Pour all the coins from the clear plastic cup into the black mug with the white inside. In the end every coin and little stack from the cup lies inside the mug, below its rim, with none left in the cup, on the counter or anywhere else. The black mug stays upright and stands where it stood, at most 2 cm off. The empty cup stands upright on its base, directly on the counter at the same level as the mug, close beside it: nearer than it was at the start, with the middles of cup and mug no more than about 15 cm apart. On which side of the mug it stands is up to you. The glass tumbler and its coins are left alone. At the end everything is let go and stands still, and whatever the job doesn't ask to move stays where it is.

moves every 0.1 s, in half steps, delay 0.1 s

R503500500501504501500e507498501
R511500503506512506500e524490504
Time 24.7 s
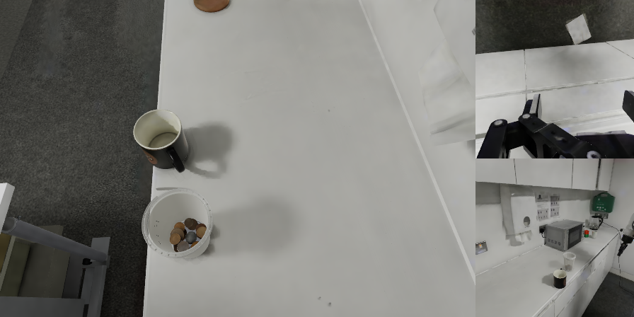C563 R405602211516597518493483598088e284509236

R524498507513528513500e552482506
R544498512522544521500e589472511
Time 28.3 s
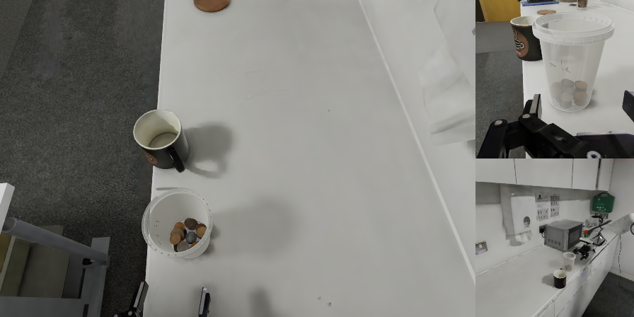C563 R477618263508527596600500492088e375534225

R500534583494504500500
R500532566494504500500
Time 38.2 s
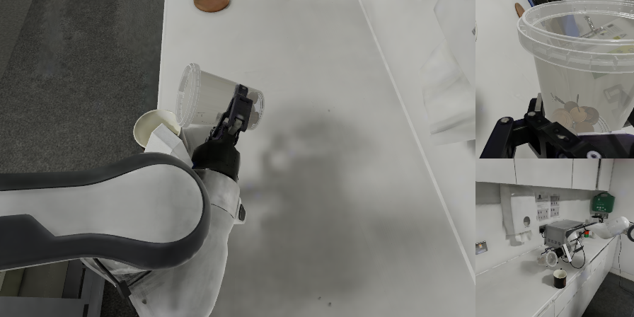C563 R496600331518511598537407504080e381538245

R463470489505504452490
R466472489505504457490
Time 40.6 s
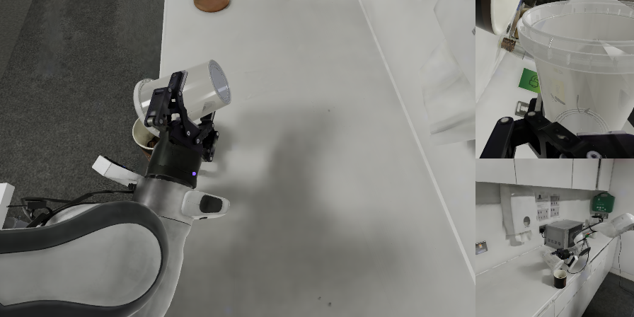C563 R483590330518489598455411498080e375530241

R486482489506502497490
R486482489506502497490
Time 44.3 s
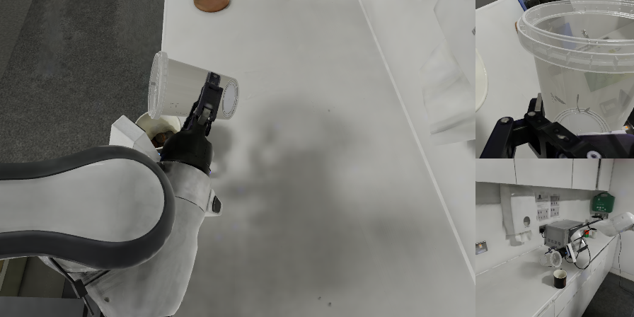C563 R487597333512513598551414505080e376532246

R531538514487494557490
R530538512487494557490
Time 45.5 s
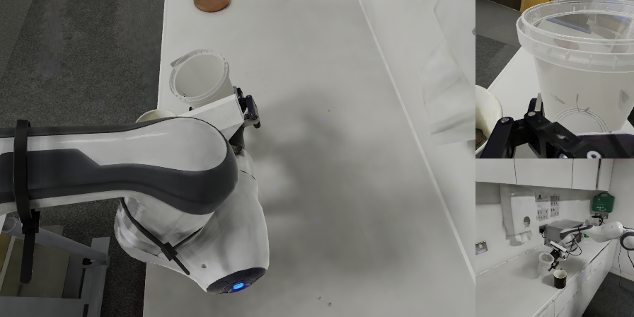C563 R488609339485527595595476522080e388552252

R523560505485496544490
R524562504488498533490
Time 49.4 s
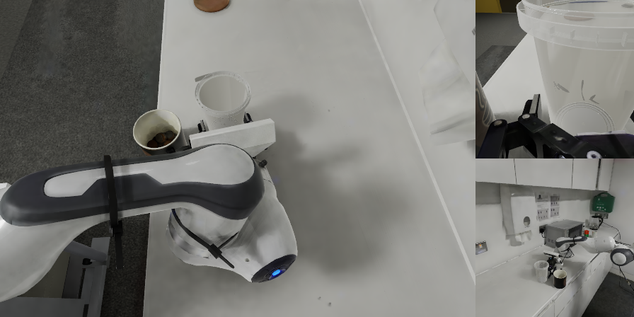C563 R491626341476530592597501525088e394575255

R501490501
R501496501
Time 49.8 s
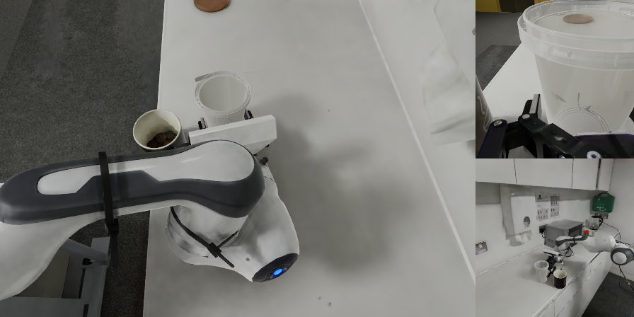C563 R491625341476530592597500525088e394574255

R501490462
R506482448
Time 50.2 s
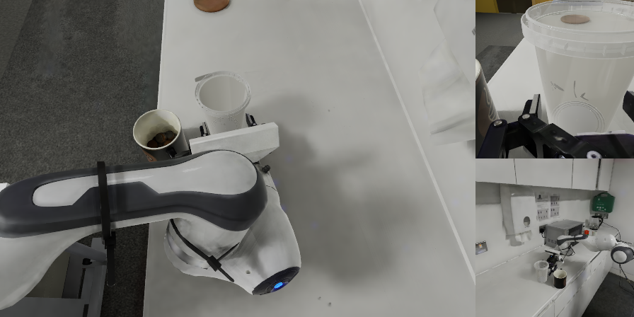C563 R493623334478529593597499523088e394572251

R506456425
R506450428
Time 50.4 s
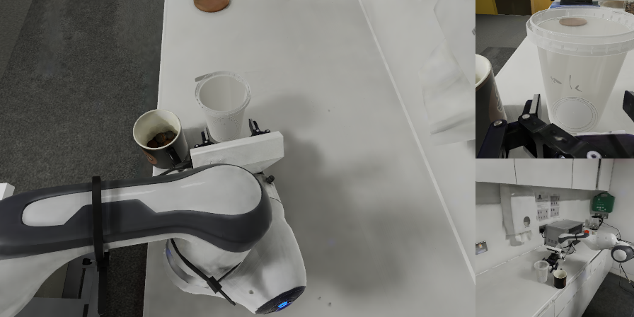C563 R494619328478528594597499523088e394571249

R505442438497496503500
R505436446494496503500
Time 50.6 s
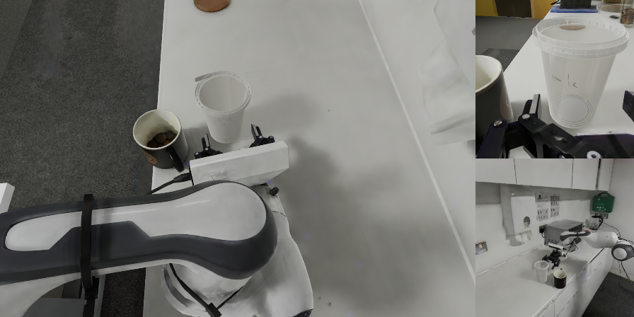C563 R495614323478527594597497523088e394570246

R504434456493496504500
R502432466493496504500
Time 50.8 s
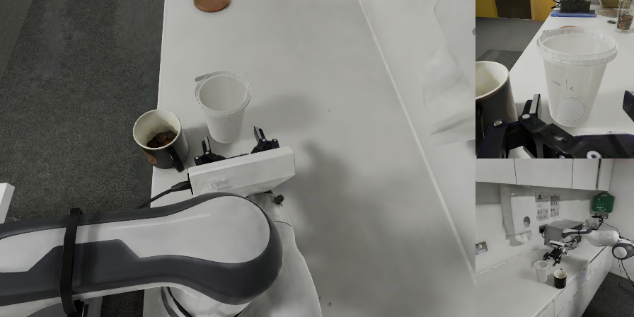C563 R496610320478527594597497523088e394569245

R500456477492496506500
R496480487492496506500
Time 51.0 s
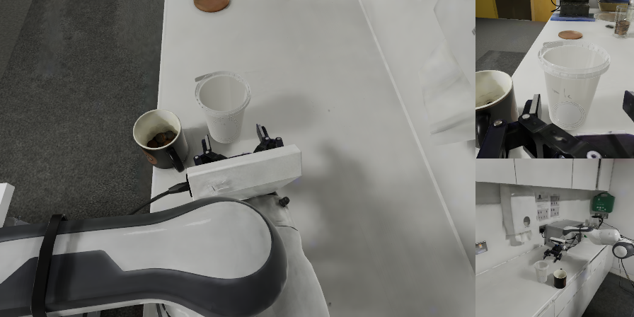C563 R497604318478527594597497523088e394569244

R493500493492496506500
R493510496493496507500
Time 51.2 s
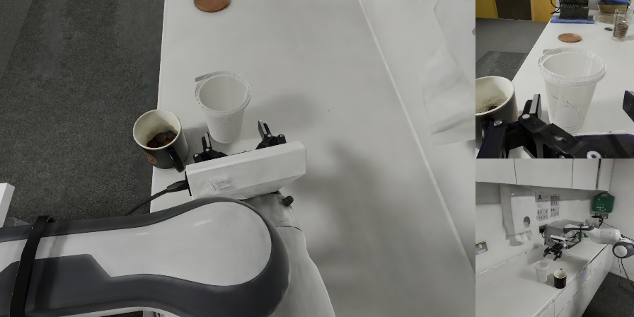C563 R497603318478527594597497523088e394568244

R493512496492496506500
R493512496492496506500
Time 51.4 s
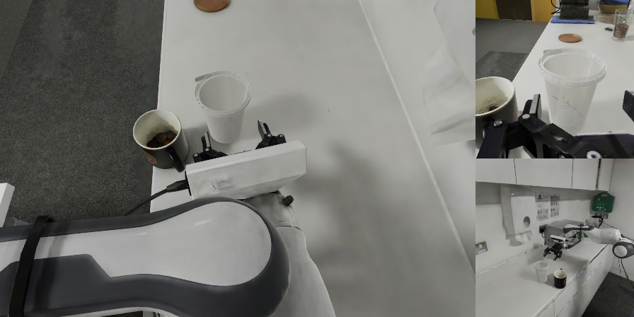C563 R496603318478527594597498524088e394568244

R496512496493498504500
R500510500
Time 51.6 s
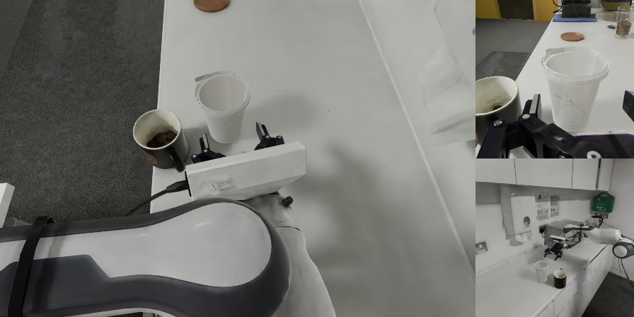C563 R496604317477528593597500524088e394569244

R501506501
R503504503
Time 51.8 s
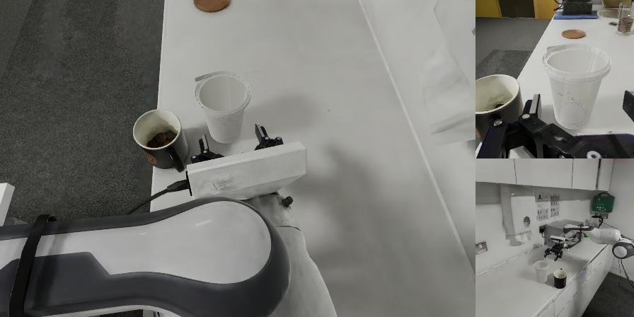C563 R496604317476529593597501524088e394569245

hold
hold
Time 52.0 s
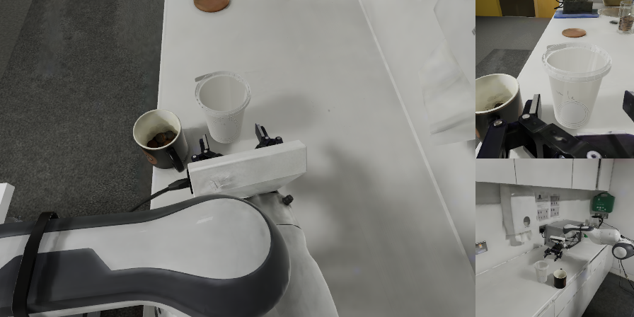C563 R496605318476529593597501525088e394570245

hold
hold
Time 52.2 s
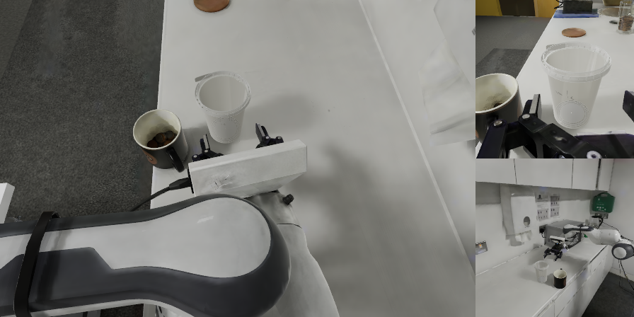C563 R496605318476529593597501525088e394570245

hold
hold
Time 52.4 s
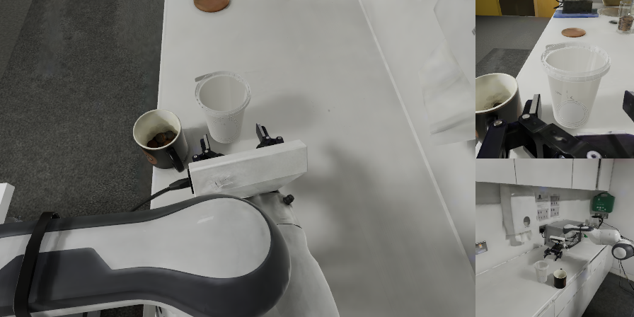C563 R496605318476529593597501524088e394571245

hold
hold
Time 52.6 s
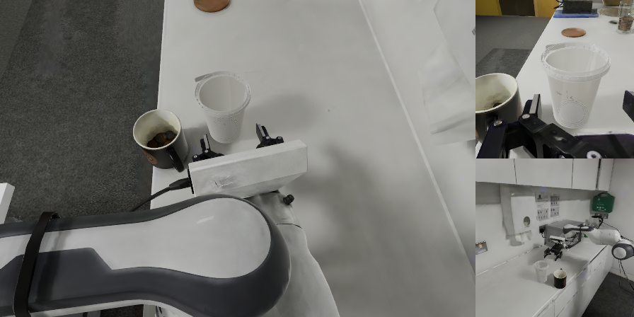C563 R496605318476529593597501524088e394571245

hold
hold
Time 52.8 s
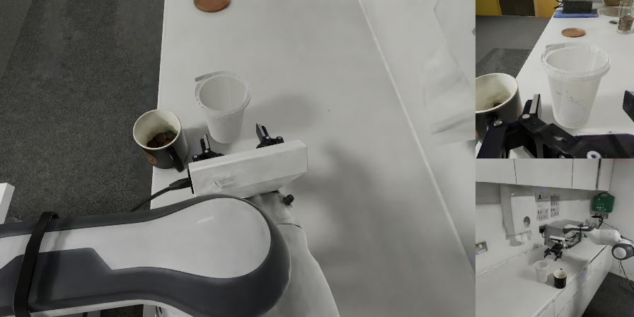C563 R496605318476529593597501524088e394571245

hold
hold
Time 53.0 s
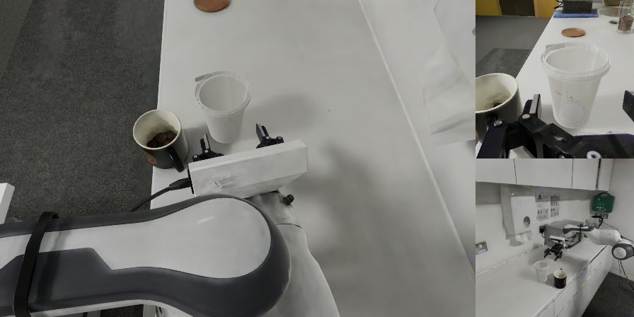C563 R496605318476529593597501524088e394571245

hold
hold
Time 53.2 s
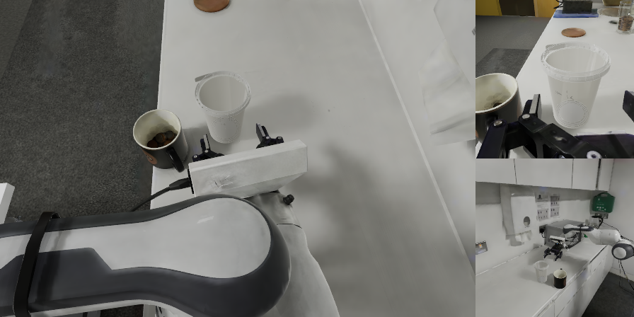C563 R496605318476529593597501524088e394571245

hold
hold
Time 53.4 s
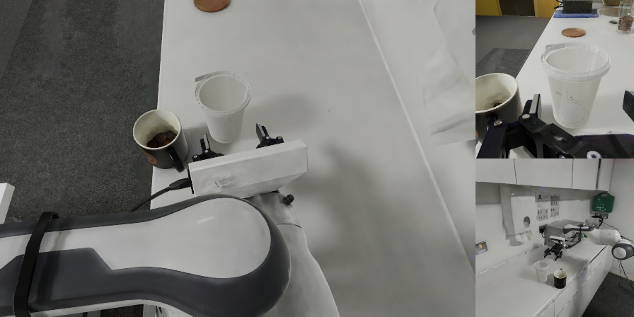C563 R496605318476529593597501524088e394571245

done
